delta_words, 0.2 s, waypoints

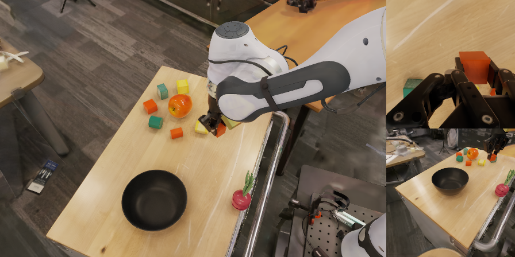R 75 732 545, -1 100 1, -80 0 -60, 32. Camera 817, 0 80 60, 100 0 0

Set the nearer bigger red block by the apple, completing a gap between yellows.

R left 24 away 104 ccw 23 close 32
